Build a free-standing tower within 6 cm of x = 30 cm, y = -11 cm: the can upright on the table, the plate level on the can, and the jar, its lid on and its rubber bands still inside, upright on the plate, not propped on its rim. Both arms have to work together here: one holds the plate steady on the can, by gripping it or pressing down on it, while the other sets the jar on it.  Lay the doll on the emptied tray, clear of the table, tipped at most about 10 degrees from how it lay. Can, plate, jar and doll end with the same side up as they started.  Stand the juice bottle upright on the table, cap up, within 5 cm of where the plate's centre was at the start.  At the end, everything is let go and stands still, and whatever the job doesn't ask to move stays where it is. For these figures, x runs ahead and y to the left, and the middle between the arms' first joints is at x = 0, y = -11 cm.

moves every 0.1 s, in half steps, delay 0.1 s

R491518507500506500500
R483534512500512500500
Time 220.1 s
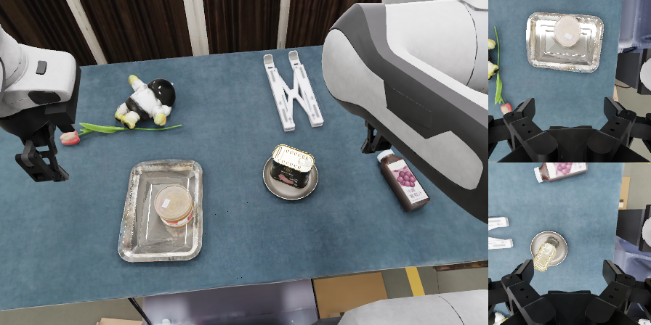C561 R550628339500600501511501401085e562544221 L427627326502600502512502401085e438545207

R472560523500520500500
R461584528498526500500
R457590530496526502500
R455596532494526501500
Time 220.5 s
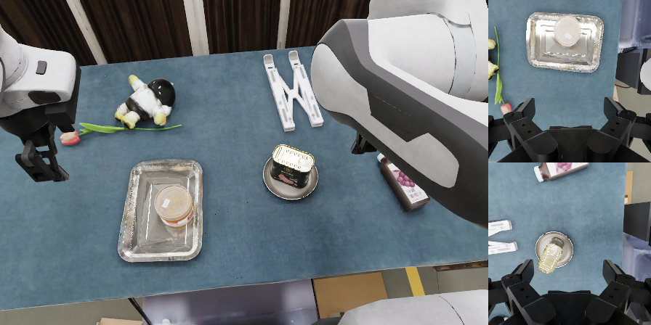C561 R547634342501600503502503400085e561543224 L427627326502600502512502401085e438545207

R455596534494528501500
R454598536494530501500
R465578527496524504500
R465578527496524504500
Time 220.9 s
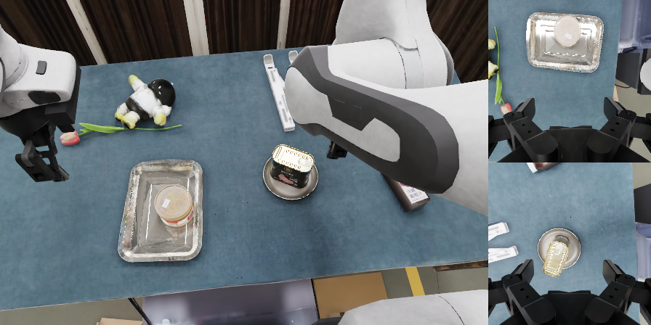C561 R541646346501600502490502401085e559539235 L427627326502600502512502401085e438545207

R465580529496526504500
R461586532496530502500
R467572525496524502500
R469572527496522502500
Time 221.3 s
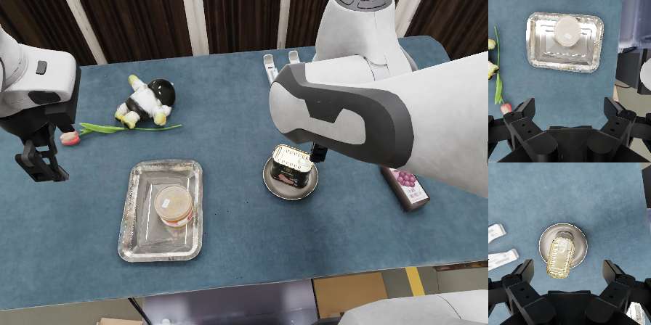C561 R536656350501600501478502402085e557537245 L427627326502600502512502401085e438545207

R471564527496520502500
R473558530496520502500
R475554528496518502500
R480548524498516502500
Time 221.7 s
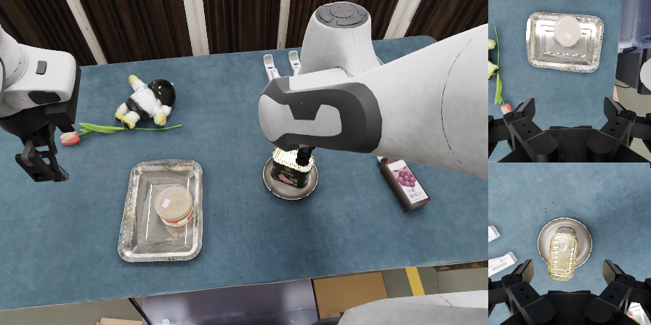C561 R533664352501600501470501405085e555536255 L427627326502600502512502401085e438545207

R486536519498510502500
R488530517498508502500
R491526515498508500500
R489526515498510500500
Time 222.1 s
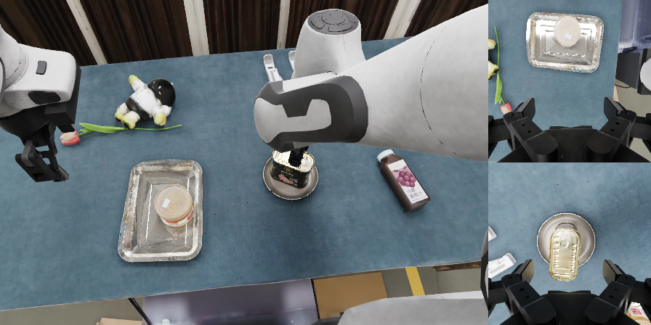C561 R531668354500600500465500406085e554536261 L427627326502600502512502401085e438545207

R489528515498510500500
R489532515498508500500
R490532517498508500500
R494528516
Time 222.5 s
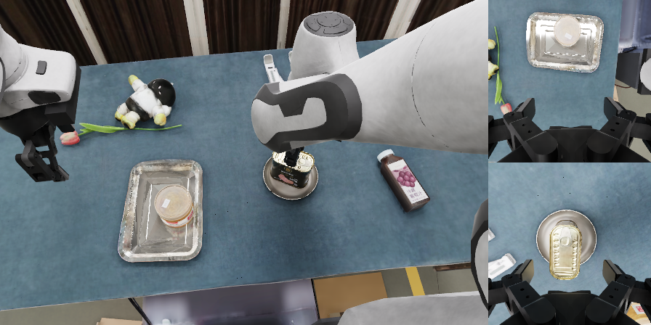C561 R529670355499600500462500408085e554537263 L427627326502600502512502401085e438545207

R497522514
R499516510
R499514510
R499512508
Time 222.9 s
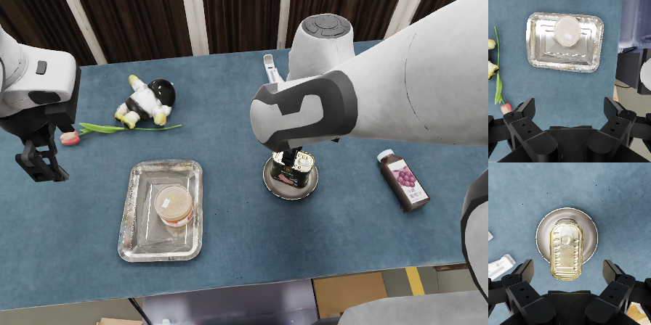C561 R529671356499600499460499408085e554537266 L427627326502600502512502401085e438545207

R499508506
R500506502
hold
hold
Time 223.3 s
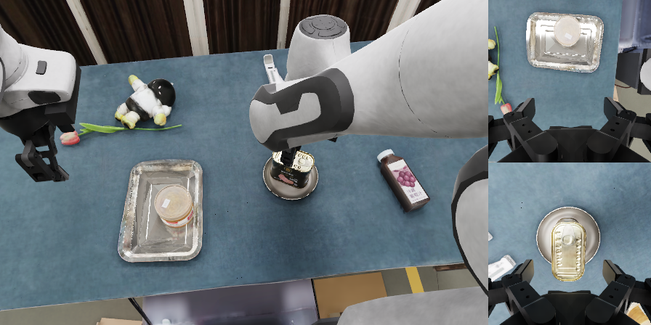C561 R528673356500600499460499409085e553537268 L427627326502600502512502401085e438545207

hold
R502496498
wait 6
R502512498
R502528498
R502556498
R500582496
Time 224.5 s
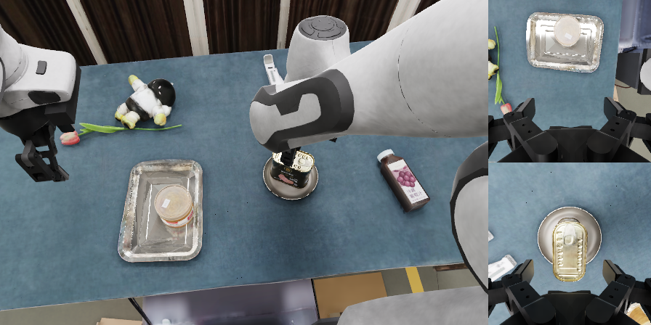C561 R529674357500600500460500408085e553538270 L427627326502600502512502401085e438545207

R501594494
R499596494
R498584496
R500572498
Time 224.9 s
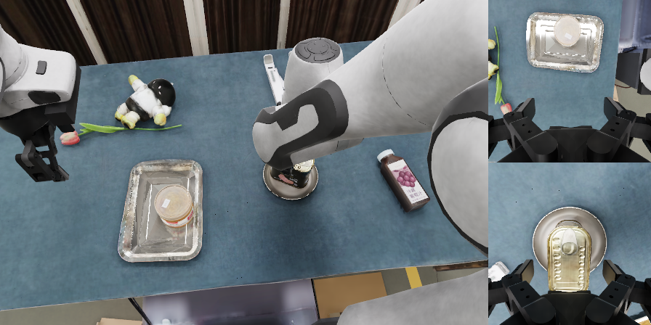C561 R529684356500600500460500408085e553539278 L427627326502600502512502401085e438545207

R502550500498504500460
R504532502498504500460
R504518504498502500460
R503510506500502500460
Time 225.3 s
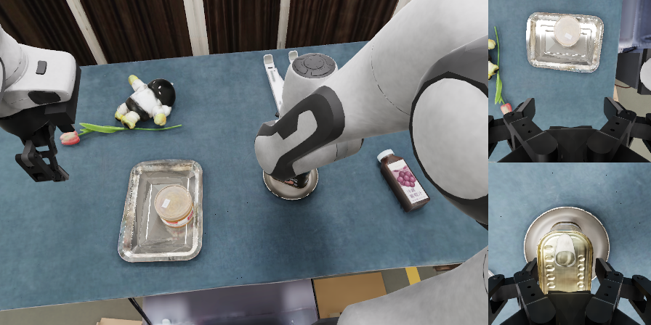C561 R528690355500600500459500409059e553542284 L427627326502600502512502401085e438545207

R502510504500500500460
R504504502500500500460
R504504502500500500460
R504504502
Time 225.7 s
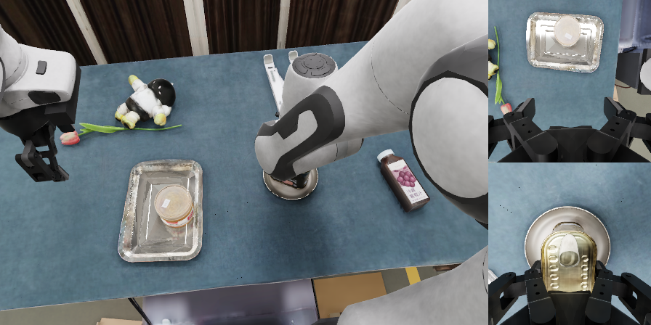C561 R528690356500600500459500409051e553541284 L427627326502600502512502401085e438545207

R504504502
R504504502
R504504502
R502488502
R502474502
R502446502
R502420502
R500422500
R498434496
R495452489
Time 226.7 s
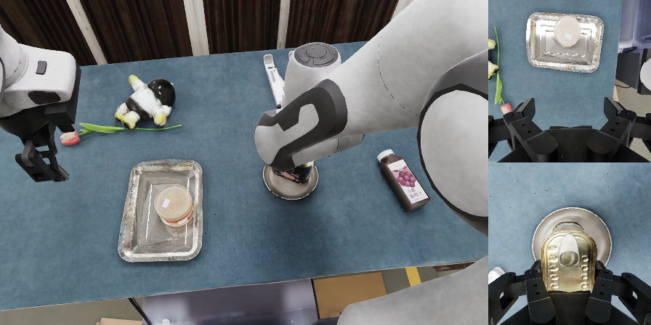C561 R529685358501600500458500409051e553540281 L427627326502600502512502401085e438545207

R493470485
R492478483
R494480483
R495478485
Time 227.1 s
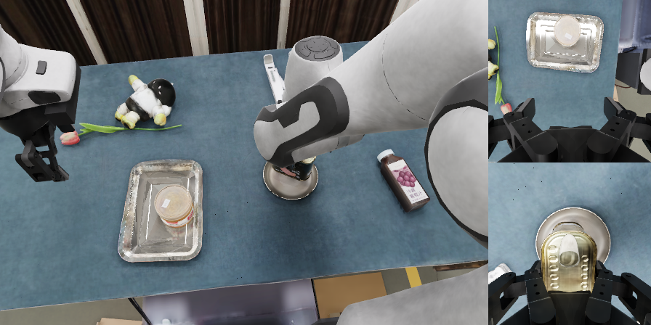C561 R529683358501600500459500409051e553539278 L427627326502600502512502401085e438545207

R497480490
R501486492
R501494494
hold
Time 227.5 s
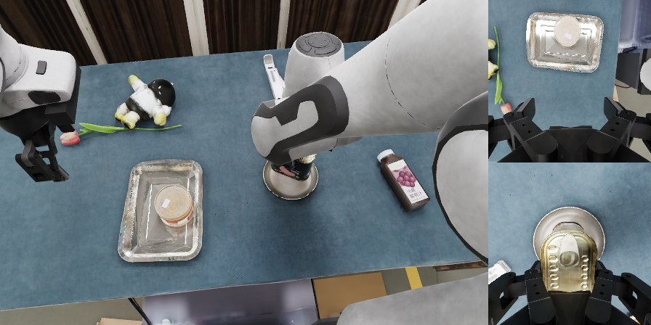C561 R529680356500600500460500409051e553539275 L427627326502600502512502401085e438545207

R500506500
R498506502
R498504504
R497504506
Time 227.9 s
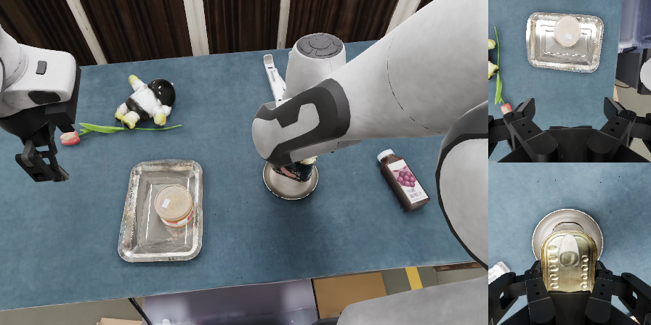C561 R529680355500600500459500409051e553538274 L427627326502600502512502401085e438545207

R497504506
R497504506
R497504506
R497504506
R483504492500498502490
R468504477500496502490
R448504457500492500490
R434504439500488500490
R438502438500488500490
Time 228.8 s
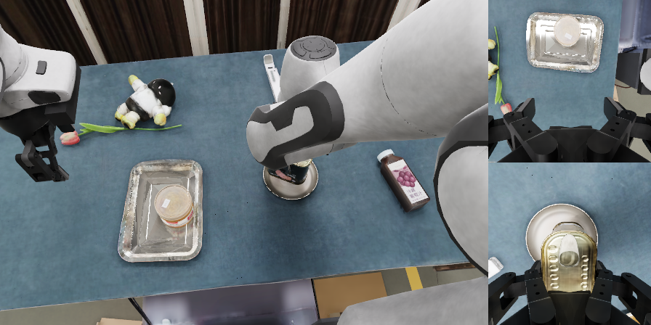C561 R523681352500600498463498407051e552538273 L427627326502600502512502401085e438545207

R438496434502490498490
R440492432504490498490
R439488428506492499490
R457486444506496499490
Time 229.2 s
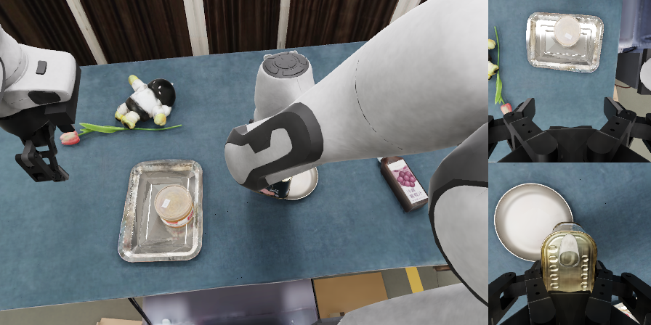C561 R512682343499600496471496404051e550538271 L427627326502600502512502401085e438545207

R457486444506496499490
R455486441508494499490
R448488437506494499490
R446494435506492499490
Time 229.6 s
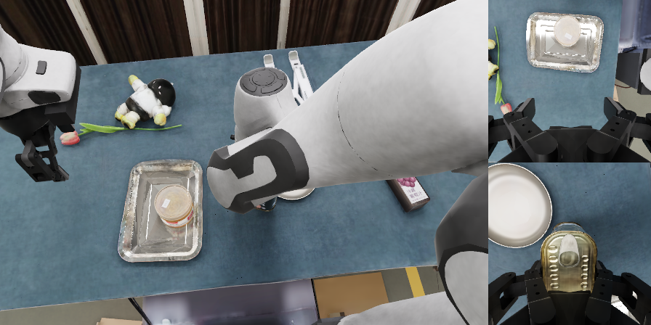C561 R505682336499600497475497403051e549538267 L427627326502600502512502401085e438545207

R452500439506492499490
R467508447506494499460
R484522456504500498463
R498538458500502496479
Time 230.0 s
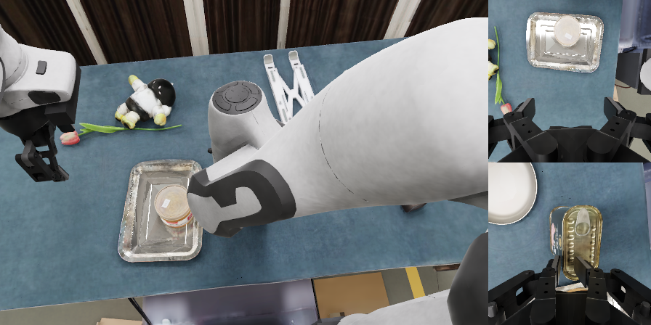C561 R495680330498600500482500402006e547537263 L427627326502600502512502401085e438545207

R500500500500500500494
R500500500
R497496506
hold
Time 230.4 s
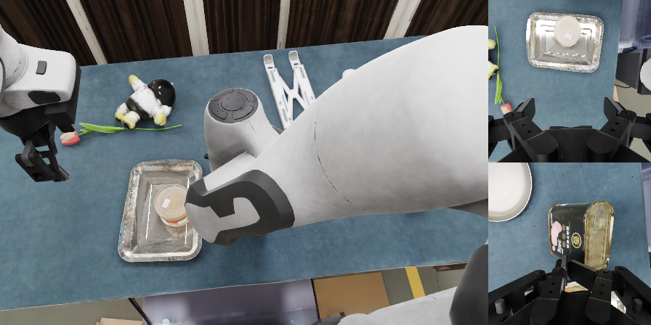C561 R495680329498600501482500402003e547537263 L427627326502600502512502401085e438545207

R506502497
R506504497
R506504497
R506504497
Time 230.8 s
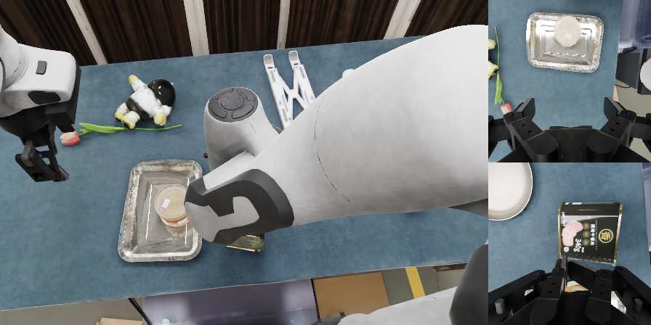C561 R495680329498600501482500402003e547537263 L427627326502600502512502401085e438545207

R506504497
R505504494
R503502494
R501502494
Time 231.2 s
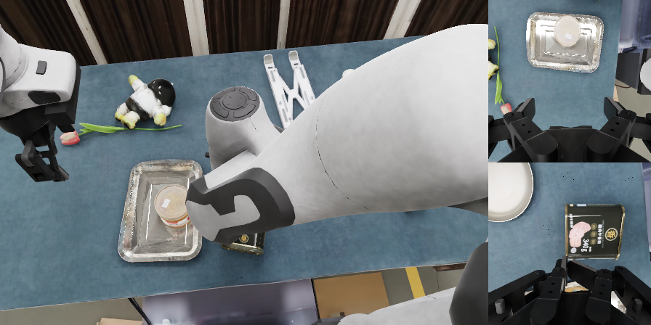C561 R496681329498600501482500402003e547537263 L427627326502600502512502401085e438545207

hold
hold
hold
hold
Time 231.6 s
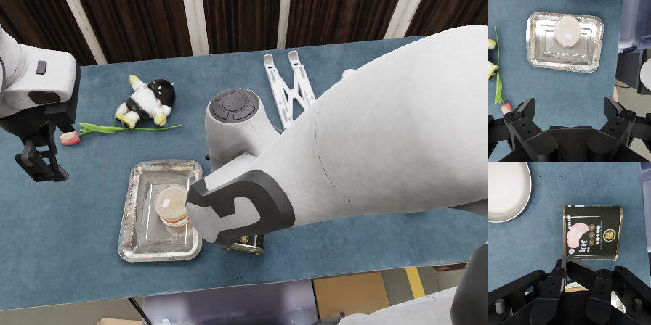C561 R496681328498600500482500402003e547537263 L427627326502600502512502401085e438545207

hold
R502500502500496500540
R502500502500490498540
R506500503500478498540
R508502501500468498540
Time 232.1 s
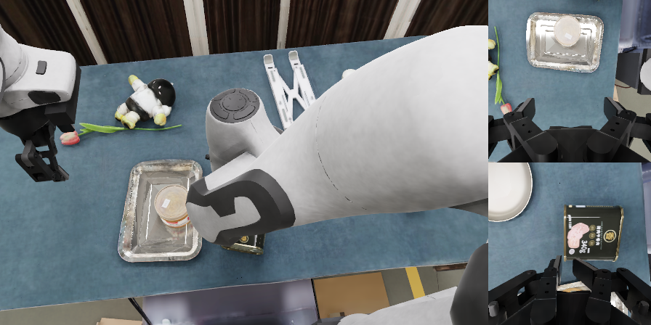C561 R496681328498600500486500401031e547537263 L427627326502600502512502401085e438545207

R512502501500458498529
R514504501500452498516
R516504502500448496500
R516504502502446496500
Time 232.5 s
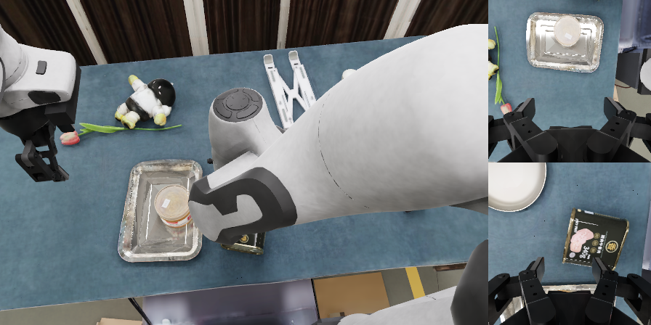C561 R497681329499600500505500400060e548537263 L427627326502600502512502401085e438545207

R516504502502446496500
R516502502502444496500
R516502504504444496460
R516504504504442496460
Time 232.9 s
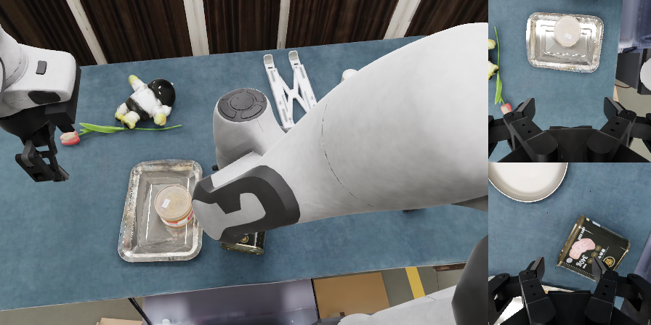C561 R499682328499600499532499405059e548537263 L427627326502600502512502401085e438545207

R516504504504442496460
R516506506504442496460
R513506507506442497474
R511508507506442497484
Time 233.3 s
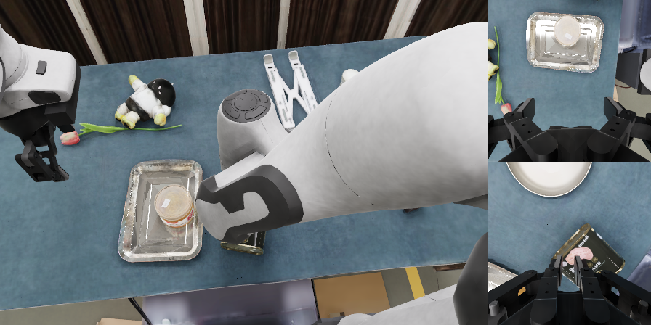C561 R500683328500600499558499418009e548537264 L427627326502600502512502401085e438545207

R509510507506442497500
R510514505504442496500
R508516505504442496500
R505518507504442496500
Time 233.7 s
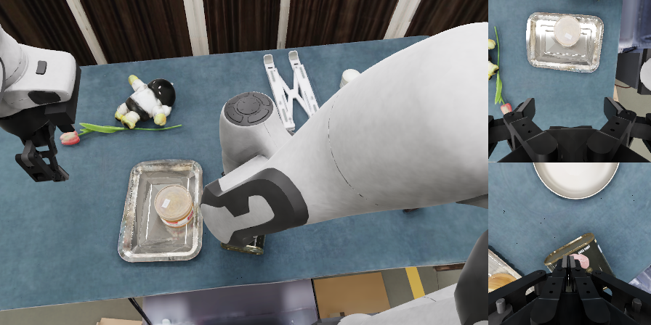C561 R502683328501600500581499441002e549537264 L427627326502600502512502401085e438545207

R503520506504442498499
R503524506502444498499
R501524506502448498499
R501526506502452498499
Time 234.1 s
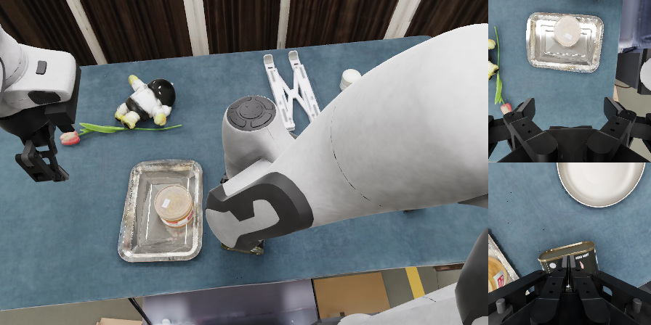C561 R503684328501600502593500462002e549537264 L427627326502600502512502401085e438545207

R497524506502462498499
R497524506500472498499
R495520506500482498499
R495518506500488498499
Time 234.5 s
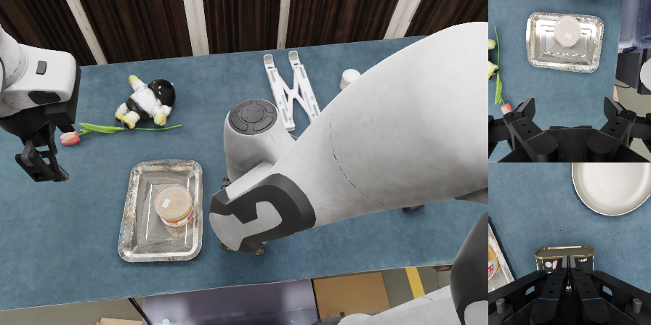C561 R503685328501600502598499479002e549537265 L427627326502600502512502401085e438545207

R495516508500492500499
R495516508500494500499
R495516508
R495514508
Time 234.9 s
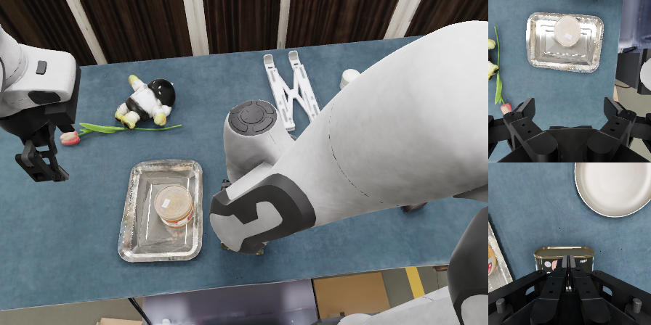C561 R503686328501600503598499481002e548537266 L427627326502600502512502401085e438545207

R495510506
R495504506
R495500506
R497496506
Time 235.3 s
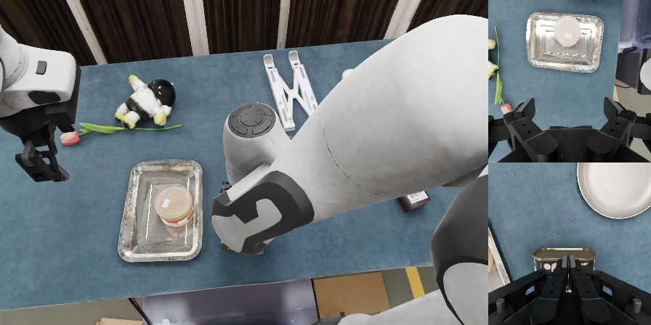C561 R503688329501600502599499483002e548538269 L427627326502600502512502401085e438545207

R500496504
hold
hold
hold
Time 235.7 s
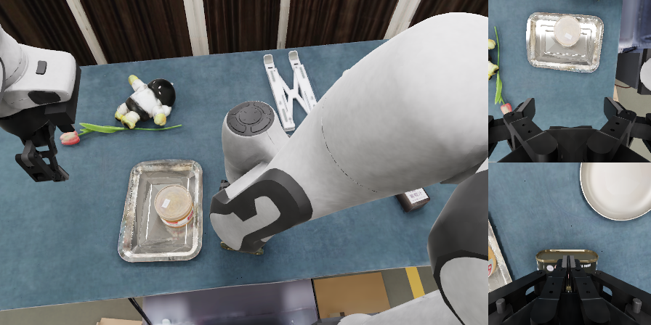C561 R502688329501600502599499483002e547538269 L427627326502600502512502401085e438545207

hold
hold
hold
hold
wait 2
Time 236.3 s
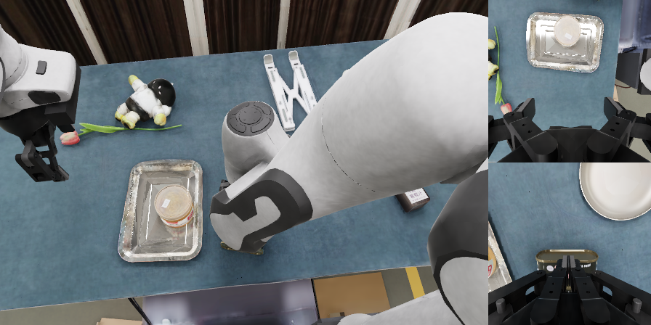C561 R503688329501600502598499482002e547538269 L427627326502600502512502401085e438545207

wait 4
R500506498
R500514500
R500522498
R498532498
R496538500
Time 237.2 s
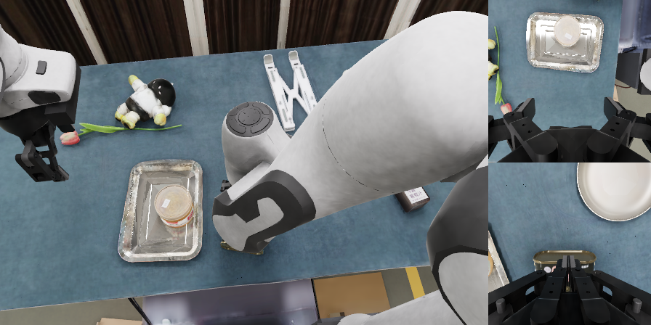C561 R504688329503600503598498483002e547538270 L427627326502600502512502401085e438545207

R494540503
R493532507498500504499
R495528510493500505499
R497530514487500507499
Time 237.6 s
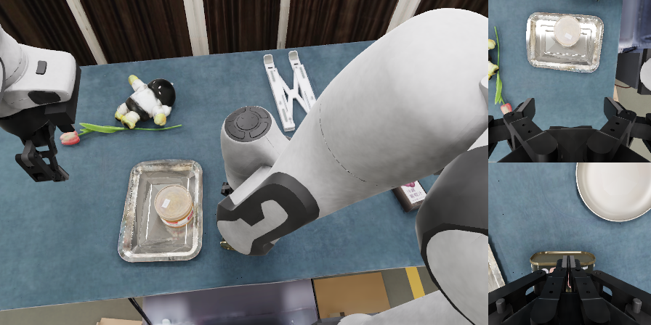C561 R504690329504600503598497483002e547539272 L427627326502600502512502401085e438545207

R496530518481500508499
R498530522475500508499
R496532522473500507499
R492532515477500506499
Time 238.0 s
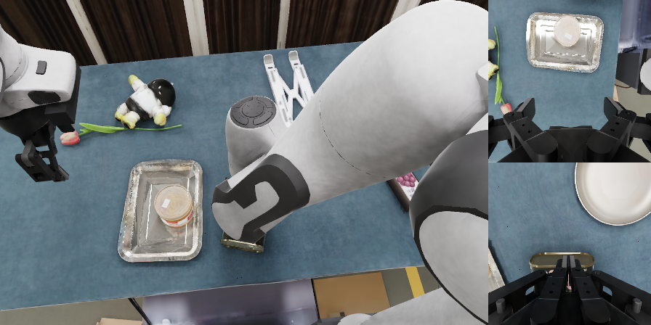C561 R505690332502600498598498482002e547539274 L427627326502600502512502401085e438545207

R491532513479500508499
R500500500500500500499
R500500500
hold
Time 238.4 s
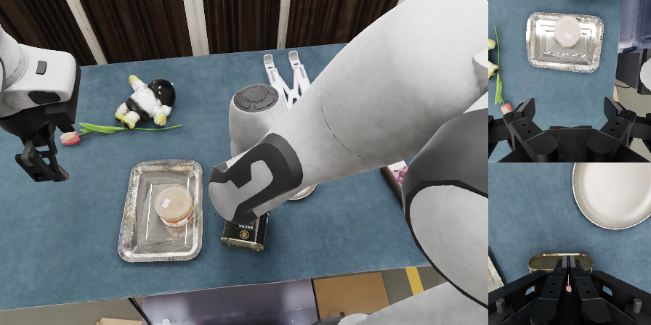C561 R506690334502600494598497482002e547540276 L427627326502600502512502401085e438545207

R498500496
R496500496
R491498493504500504499
R485494492505498507499
R479494488507498507499
R475492486510498505499
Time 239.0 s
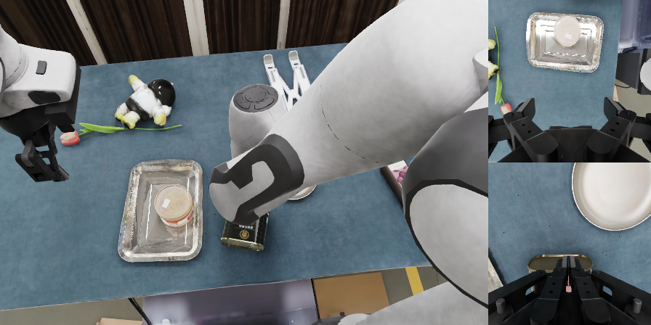C561 R505690334502600495598497482002e547540276 L427627326502600502512502401085e438545207

R477492484510498505499
R481494486508500505499
R485494489506500503499
R489498489
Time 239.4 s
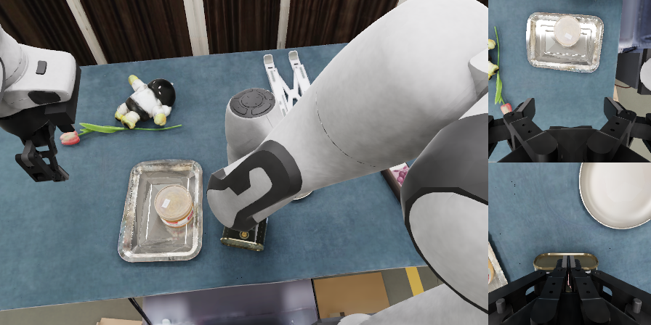C561 R503690333501600497598498482002e546540275 L427627326502600502512502401085e438545207

R491502491
R491506491
R491510491
R491512491
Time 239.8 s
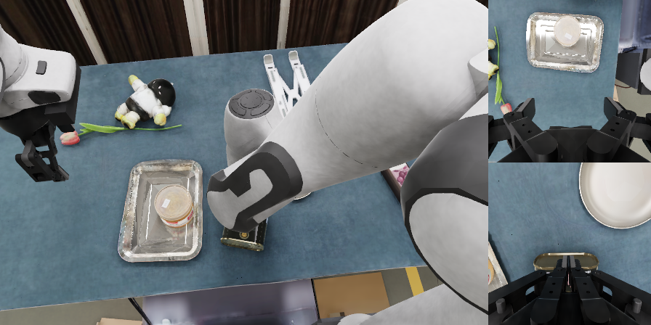C561 R503690333502600497598498482002e546540275 L427627326502600502512502401085e438545207

R491514491
R491514491
R491514489
R491514489
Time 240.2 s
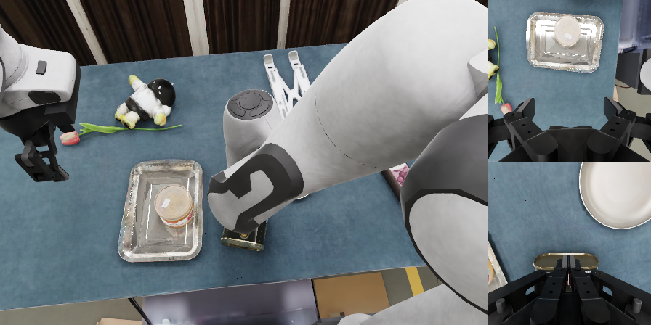C561 R503690333502600497598498482002e546540275 L427627326502600502512502401085e438545207

R491514489
R491514489
R491514489
R491514489
R491514489
R491514489
R491514489
R491514489
R491514489
R491514489
R493514493
R492516497
R494516501
R494516503
R495516508
R497516512
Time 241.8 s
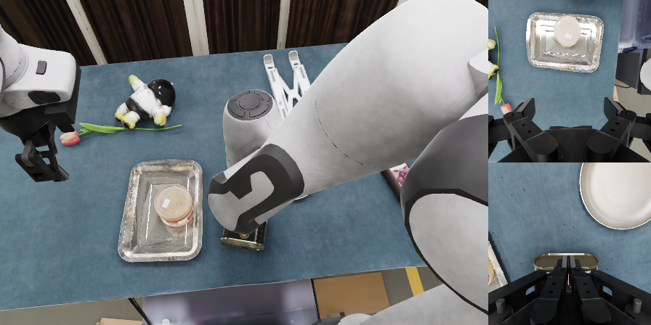C561 R503690333502600498598498483002e546540275 L427627326502600502512502401085e438545207

R496518516
R496518518
R496518518
R494518518
R494518516
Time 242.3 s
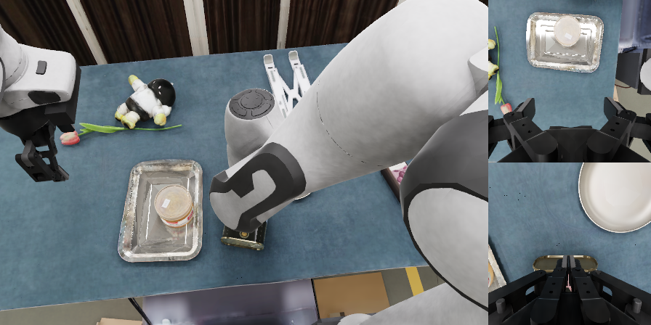C561 R504690335502600498598498482002e546540276 L427627326502600502512502401085e438545207

R491516515
R491514513
R489512511
R491512511
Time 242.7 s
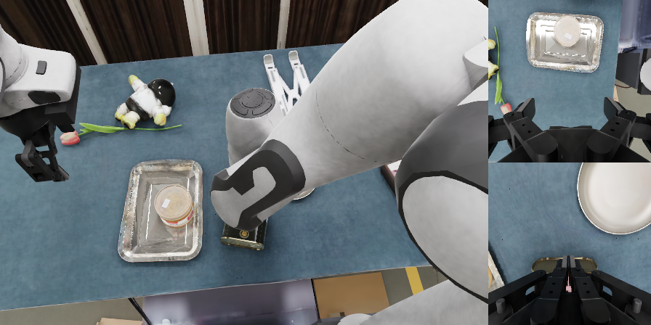C561 R504691335502600498598498482002e546540277 L427627326502600502512502401085e438545207

R491510511
R491510509
R493508505
R496506504
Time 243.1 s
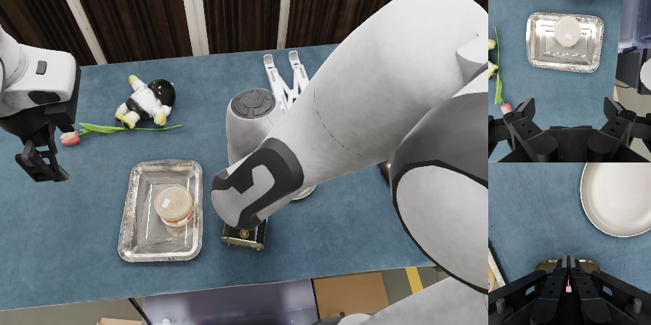C561 R503692336501600499598499482002e546541279 L427627326502600502512502401085e438545207

hold
hold
R500496500
R500496498
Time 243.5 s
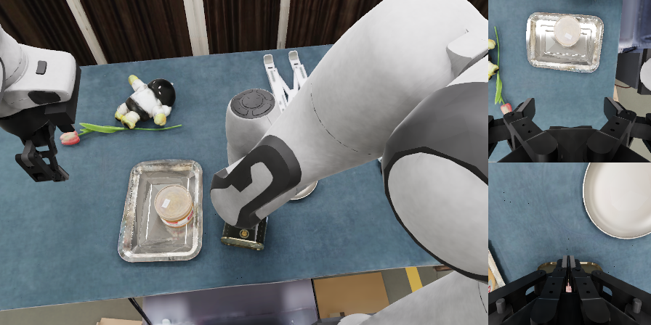C561 R503693337500600498598499482002e545541280 L427627326502600502512502401085e438545207

R502496498
R502496498
R502496498
R502496498
R502496498
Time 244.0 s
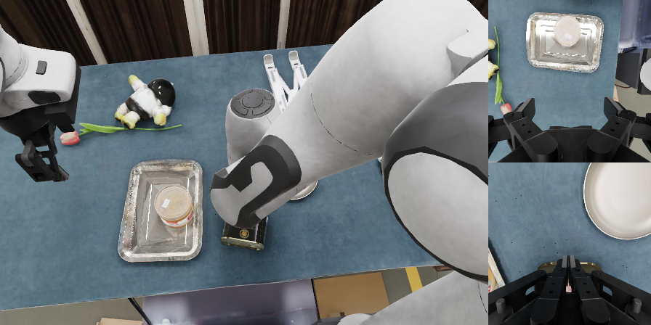C561 R503693337500600498598500482002e545541280 L427627326502600502512502401085e438545207

R502496498
R500496498 L513510495496494498460
R500496498 L525520490495490493460
R500496498 L546540480489480489460
R500496498 L565556474486472483460
